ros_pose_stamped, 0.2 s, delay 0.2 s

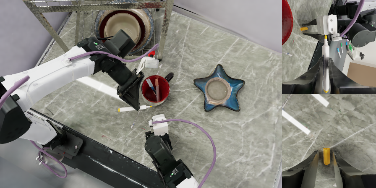R 172 -52 22, 49 41 -77, 65 -76 0, 30. L 238 55 192, -23 -88 -42, -43 -29 85, 11. Camera 153 -3 777, 20 11 -97, 43 -90 -1
right_pose: {position: {x: 0.1718, y: -0.0515, z: 0.0220}, orientation: {x: -0.884, y: -0.324, z: -0.318, w: 0.115}}
right_gripper: {position: 0.0303}
left_pose: {position: {x: 0.2379, y: 0.0553, z: 0.1916}, orientation: {x: 0.804, y: -0.253, z: 0.026, w: 0.538}}
left_gripper: {position: 0.0113}

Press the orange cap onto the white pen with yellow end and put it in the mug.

right_pose: {position: {x: 0.1684, y: -0.0548, z: 0.0173}, orientation: {x: -0.886, y: -0.325, z: -0.312, w: 0.113}}
right_gripper: {position: 0.0305}
left_pose: {position: {x: 0.2372, y: 0.0517, z: 0.1981}, orientation: {x: 0.796, y: -0.249, z: 0.017, w: 0.552}}
left_gripper: {position: 0.0000}
